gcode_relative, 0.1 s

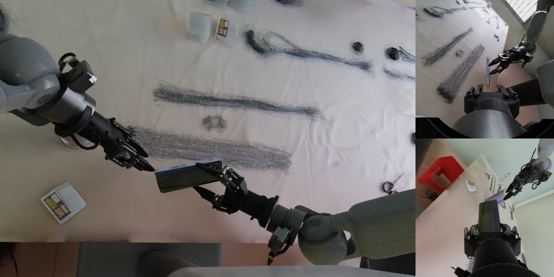R 254 10 130, 45 76 -47, 60 12 79, 72. L 267 138 195, -24 -75 -62, -76 -25 60, 45. Camera 133 218 850, 27 -29 -92, 1 -95 31

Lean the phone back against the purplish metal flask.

T1 G91 G1 X0.0 Y0.0 Z0.0 A0.0 B0.0 C0.0 S30.4
T2 G91 G1 X0.0 Y0.0 Z0.0 A0.0 B0.0 C0.0 S44.7
